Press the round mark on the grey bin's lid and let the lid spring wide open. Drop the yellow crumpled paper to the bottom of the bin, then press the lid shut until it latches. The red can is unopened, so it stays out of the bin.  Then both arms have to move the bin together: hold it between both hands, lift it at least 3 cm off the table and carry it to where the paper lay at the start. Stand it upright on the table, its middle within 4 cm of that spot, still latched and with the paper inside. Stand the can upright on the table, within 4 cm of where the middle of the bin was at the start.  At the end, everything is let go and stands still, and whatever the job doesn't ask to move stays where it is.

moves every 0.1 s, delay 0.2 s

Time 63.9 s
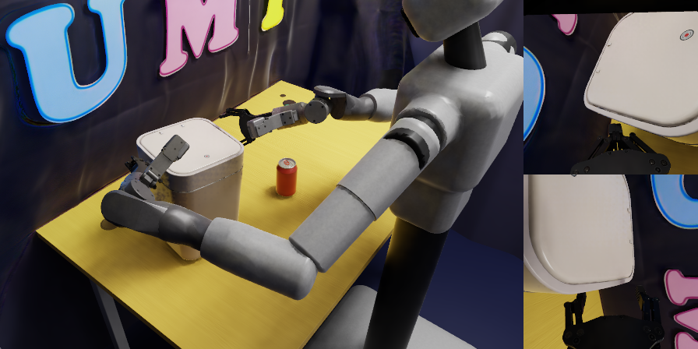C538 R473667507408536517473412538072e598663538 L430666470492535593569569480000e510646377

R509505504500502500500e510509495 L484502492501502500500
R510510505e512512493 L484505491e486489515
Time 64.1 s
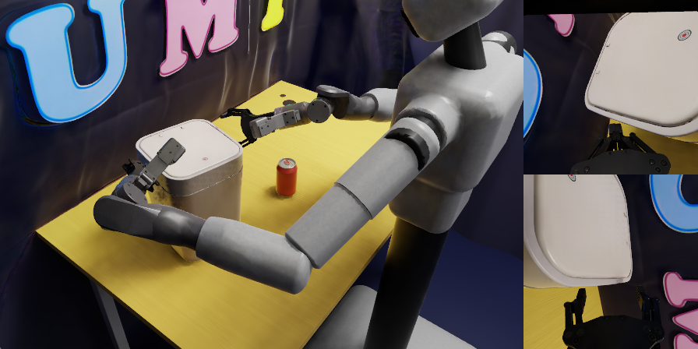C538 R473666505408535516473412538072e599663538 L428667469495535594569569478000e508646380

R506525501 L490519496e491493510
R501536499 L497534499
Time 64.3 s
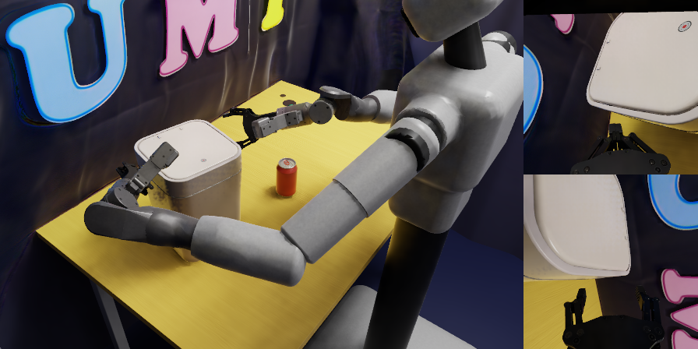C538 R475667506408535517474411538072e601665537 L425667467497534594569569477000e506645383

R499546499 L503543503
R498546497 L504544505
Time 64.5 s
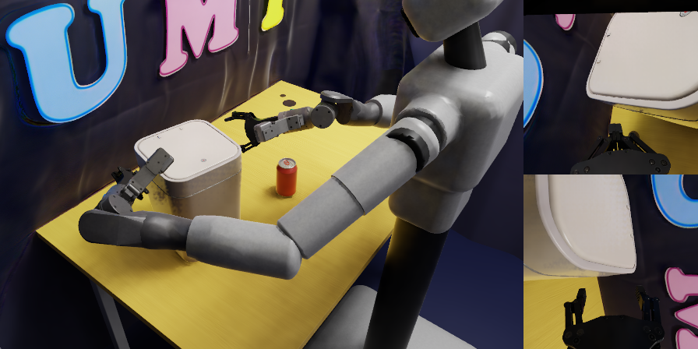C538 R476671506408534517474411538072e603667535 L423671466496534594568569478000e505644385

R499539497 L504537503
R499531497 L503529503
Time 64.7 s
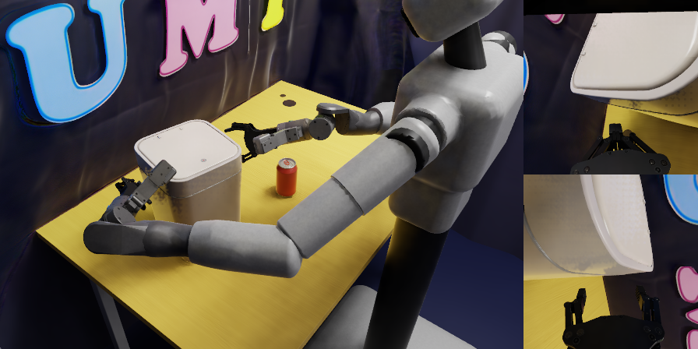C538 R475680506408534517474411538072e606670532 L424680467496534594568569477000e505646387

R499516499 L502514502
R500507500 L501504503
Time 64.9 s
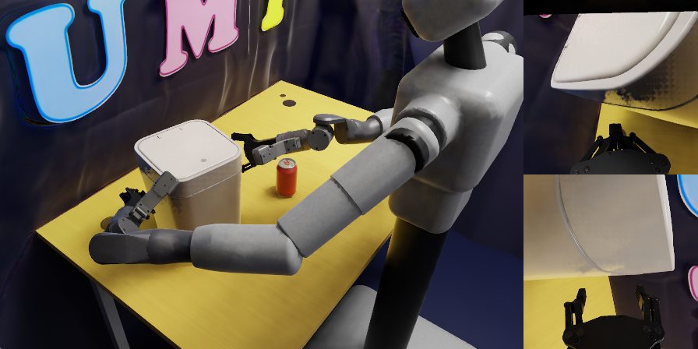C538 R475687506408535517474411538072e607672529 L424687467496535594569569477000e505648389

L500499502
hold
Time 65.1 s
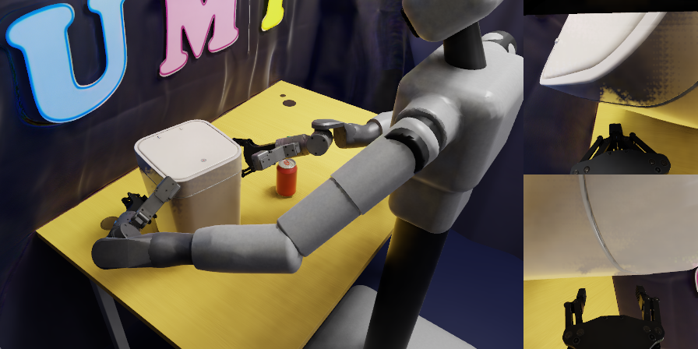C538 R475690505408535518473412538072e608673528 L425690467496535594569569477000e505649391

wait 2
L504500504500501500500
L508500507
R496500494500502500500 L511500509500502500500
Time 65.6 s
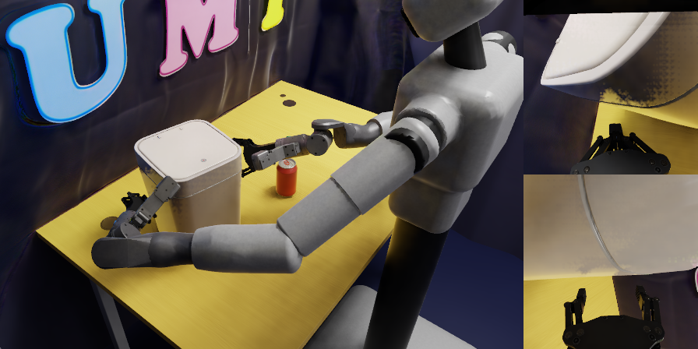C538 R474690505408535517473412538072e608673528 L425689467497534594569569477000e505649390

R492500489 L511501507
R490499485 L509500507
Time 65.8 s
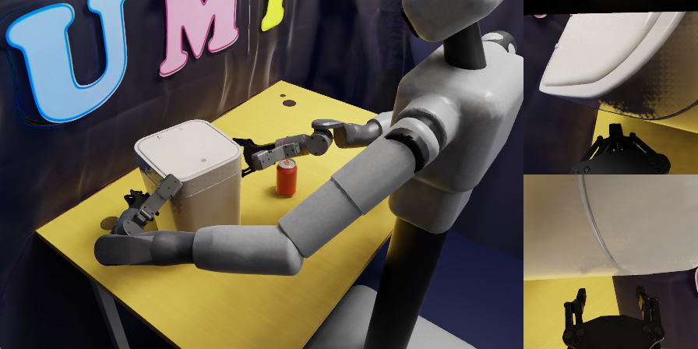C538 R474690505408535518474412539072e607673527 L427689469498534594569569477000e505650390

R490500487500502500500 L510501506500501500500
R493498489 L509501506
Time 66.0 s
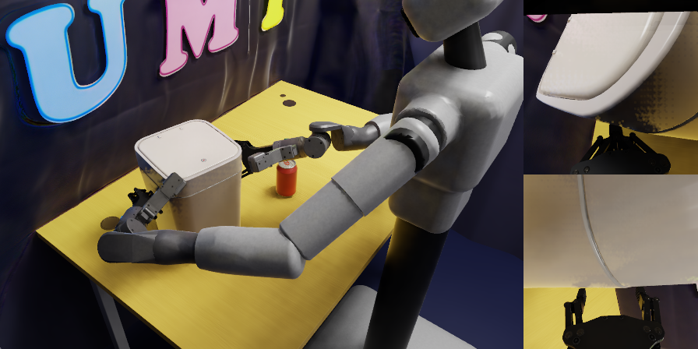C538 R473690503409536519474412539072e605673525 L428689471498534594569569477000e506650388

R496496488 L508501506
R497486488500497501500 L509493507500503500500
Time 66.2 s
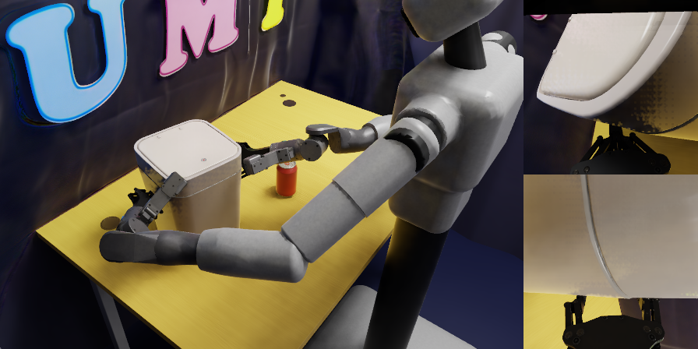C538 R471691504410536523475412540072e604673523 L428689470496534594569569478000e507650387

R497477488500497501500 L509484507500503500500
R497468488500496502500 L508477506500503500500
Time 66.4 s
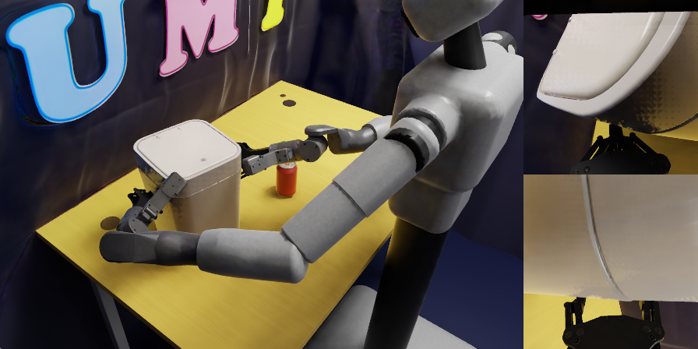C538 R471691504410537524474412540072e603673523 L428688470496534594569569478000e507650386

R497463488500496503500 L507473507500503501500
R497466489500497503500 L507475507500503501500e498489491
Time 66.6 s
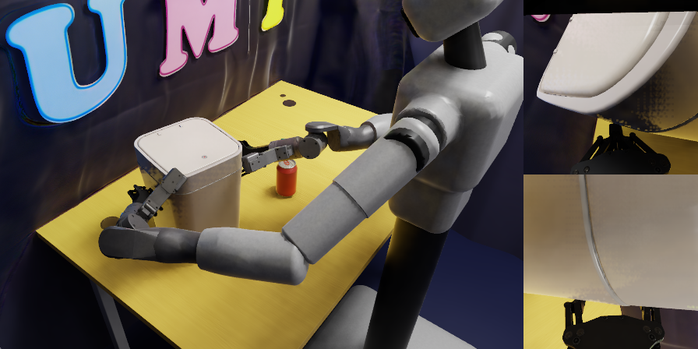C538 R471688504411538524473412540072e602672524 L428685470497535594569568477000e507649385

R496468489500497503500 L508477507501503501500e498489492
R497478490500497502500 L508488507
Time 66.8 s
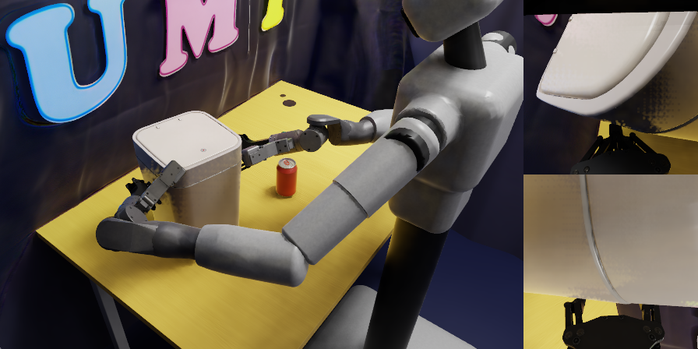C538 R471683503410538523474412540072e600670526 L428680470496535594569569477000e507647383

R497485490500497502500 L508496508
R498491490501497502500 L508501508
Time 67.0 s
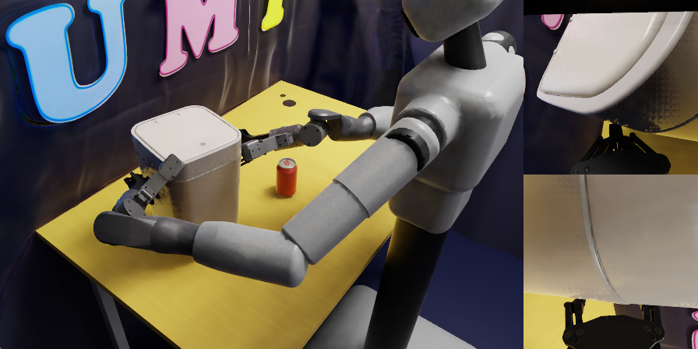C538 R471679503410538523474413541072e599669527 L428676470496535594569569477000e507645381

R497491490501497503500 L508501508
R497491490500497503500 L508500508
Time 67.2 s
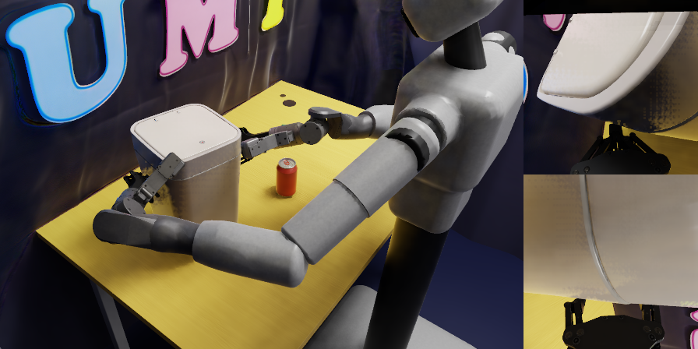C538 R471679503410538523474413541072e599669527 L428675470496535594568569477000e507645381

R497491490500497502500 L509501507
R497491490500497502500 L509501507
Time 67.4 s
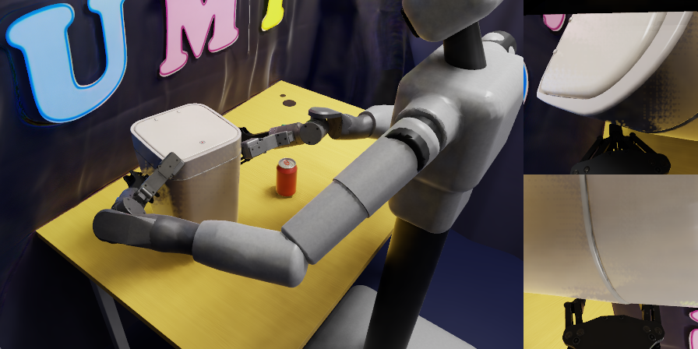C538 R471679503410537523474412540072e599669527 L428675470496535594568569477000e507645381

R497491490500497502500 L508501507
R497491490500497502500 L508500508
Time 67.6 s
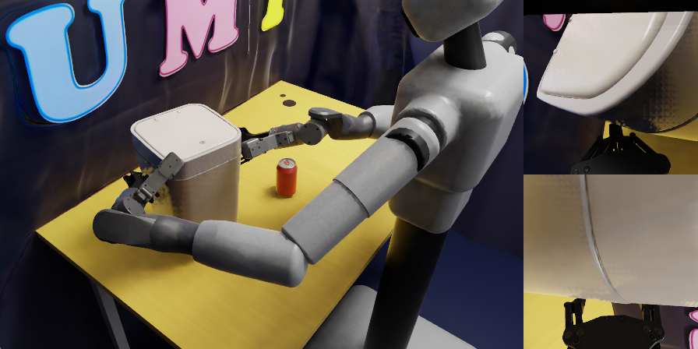C538 R471679503410537523474412540072e599669527 L428675470496535594568569477000e507645381

R498491490500497502500 L508500508
R498491490500497502500 L509501508
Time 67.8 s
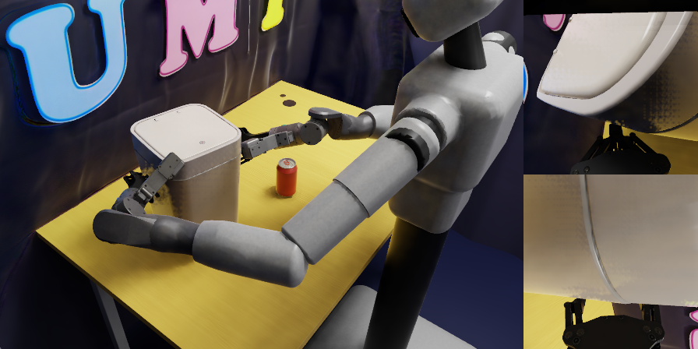C538 R471679503410537523474412540072e599669527 L428675470496535594568569477000e507645381

R497491490500497502500 L509501508
R497491490500497502500 L508501508
R504484498500497502500 L515493515
R510476506500497502500 L521486523
R518465518500497502500 L531474534
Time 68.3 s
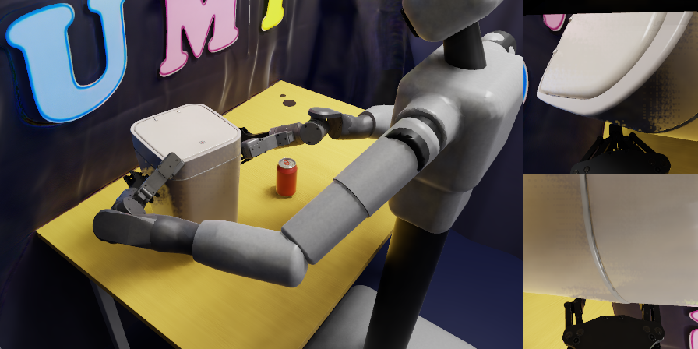C538 R472678504410537523474412540072e599669528 L428675470496535594569569477000e507645381

R523459525500496502500 L536467540501502500500
R526456531501497503500e524492531 L542464545
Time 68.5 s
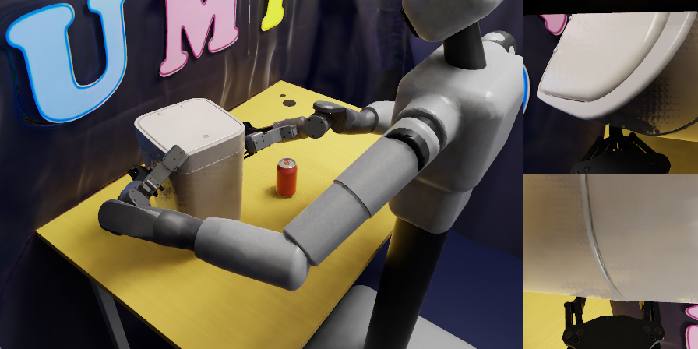C538 R475675507410538522473413541072e601668532 L431672474496535594569569477000e508644379

R528458533501497503500e528494527 L544465546501503501500
R531464534500497502500 L546470547501503501500
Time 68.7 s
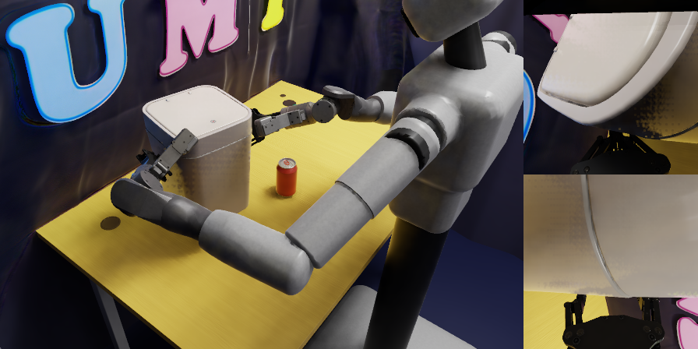C538 R480668514410538522473413540072e605665539 L436665481495535594570568478000e509643376

R532468537500497502500 L548474549501504500500e499511510
R533474540501497502500 L550480551501504500500e498517517
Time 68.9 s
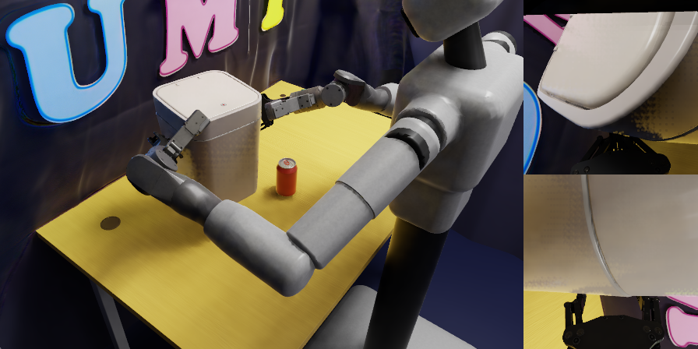C538 R486661522410537521473412540072e611664545 L442659489493535593570569479000e509642376

R535479543501497502500e549496514 L552482554502503500500
R536486543501498502500e553497508 L553488554502503500500
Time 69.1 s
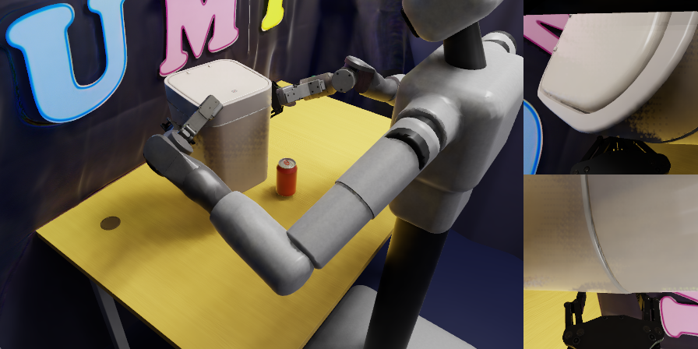C538 R493657531409538519472413540072e619662550 L449655498493536593570569479000e509644378

R537492543 L554493554501504500500
R537495544501498501500 L555496553501504500500
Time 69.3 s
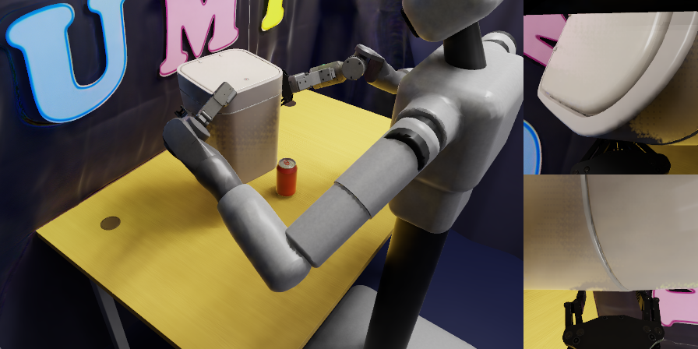C538 R500654540409537518472412539072e629661553 L456653507492535593570569480000e508647382

R536495544501497501500 L555495553502504499500e500522538
R537496544 L555496553502504499500e501523542
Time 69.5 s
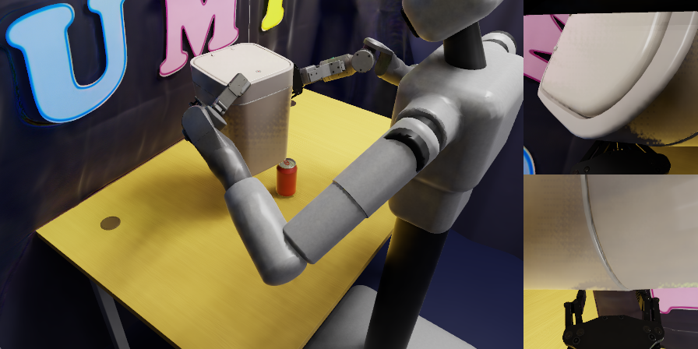C538 R507653550409537518472412540072e640659554 L463653517491536593570569480000e507650387

R537496545 L556495553502504499500
R536497545e542482493 L556495553501504499500
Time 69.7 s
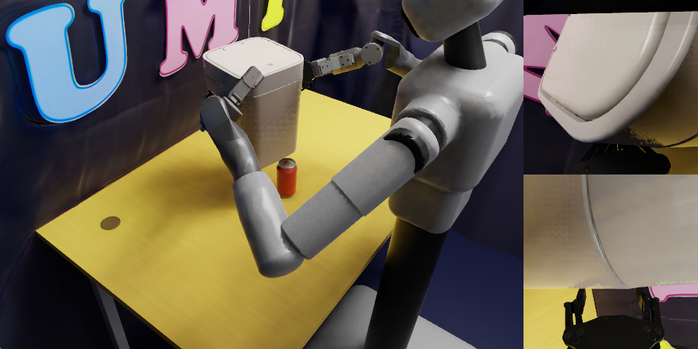C538 R515653559408537516472412539072e651655555 L471653526490536593570569481000e507654394

R536497545501498501500e537483491 L556495553501504499500
R536500544 L556497552502504500500
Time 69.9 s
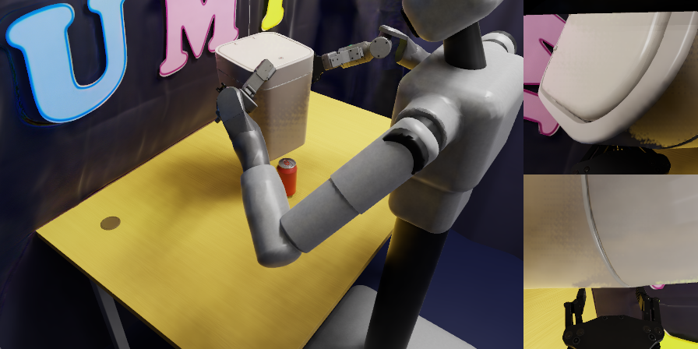C538 R522653569408537516472412539072e660651555 L478653536490536593570569481000e507657402

R536502543 L555500551501503499500
R531516535500498500500 L549515544501503499500e517515540
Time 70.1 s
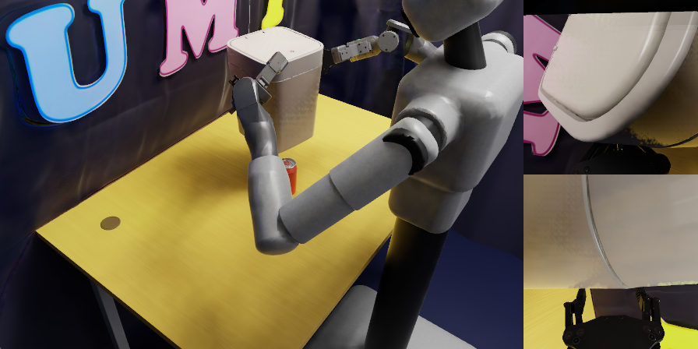C538 R530652579408536516472412538072e667648553 L486652546489535593570569482000e507659411

R525528529 L544525538501504499500e521517531
R515542514 L533541524500504498500
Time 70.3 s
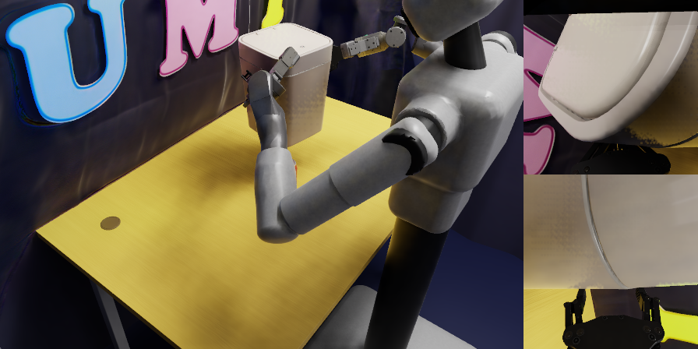C538 R537654589408536516472412538072e672645551 L494654555488535593570570483000e509661419

R507546504 L524544514501504499500
R500549493498497501500 L516549506500503499500
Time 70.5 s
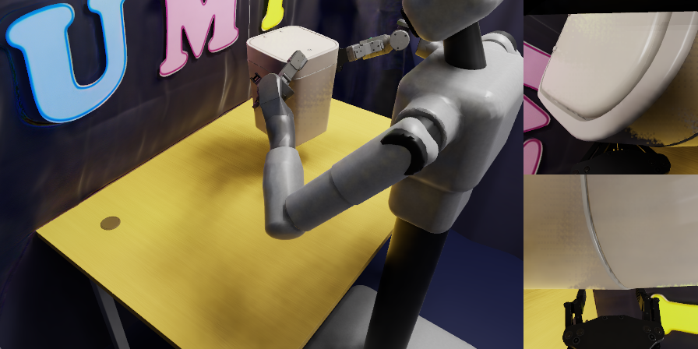C538 R542660595408536516472411537072e675645549 L499660561489535593570570482000e513664424

R498549492498497501500 L514548504500503498500
R496542491 L513541503501503498500
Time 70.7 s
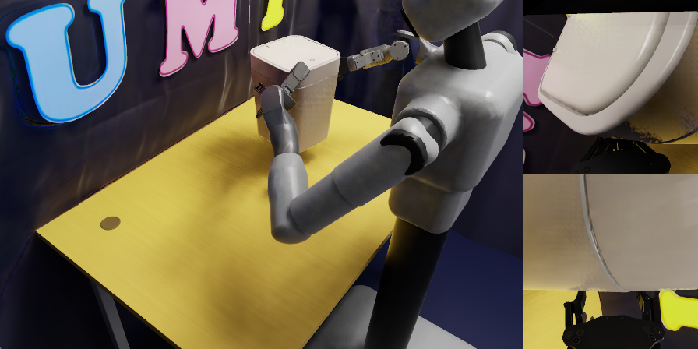C538 R543670597408536516472411537072e675647547 L500670562489535593569570482000e516667424

R496535491 L513535503
R496524492 L512525503
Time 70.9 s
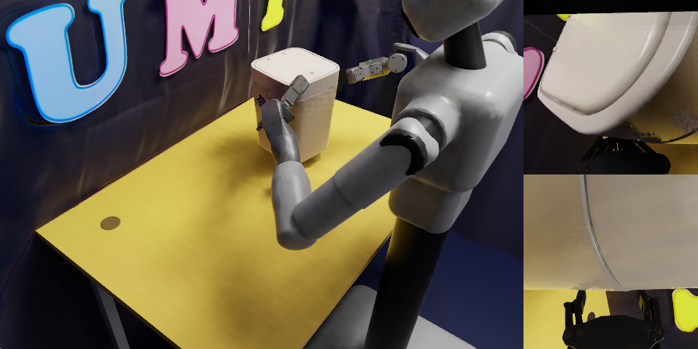C538 R544680597408536516472412538072e674650546 L501680562490535593570569482000e518669422

R496518492 L512518504
R495506493e496508496 L512506504e508505503
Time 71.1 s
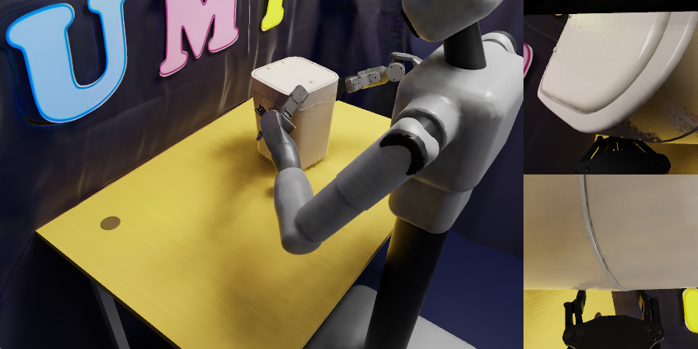C538 R544687597408536515472412538072e673652545 L501687562490535593570569481000e520671421

R495500492 L512500504e507504503
R505498498 L504499494500502498514
